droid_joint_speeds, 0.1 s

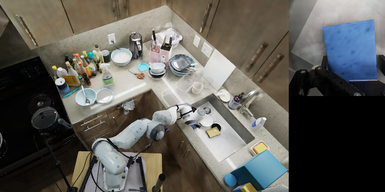R joints -45 85 -28 -45 44 126 135, 422 -658 4, 13 0 -99, -47 -88 -6, 85. Camera -315 -212 1604, 55 0 -83, 1 -100 1

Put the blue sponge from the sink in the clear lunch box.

[-0.03, -0.04, 0.11, -0.04, -0.12, 0.06, 0.07, 0.51]
